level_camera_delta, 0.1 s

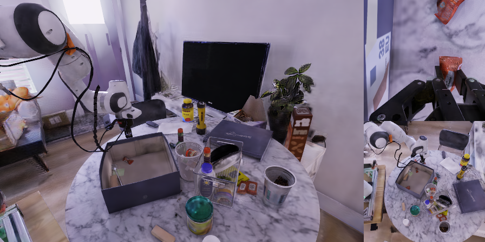R -306 536 814, 1 100 -2, -41 3 91, 22. Camera 571, -2 45 89, 100 4 0

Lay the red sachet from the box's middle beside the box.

R497512515503500502478
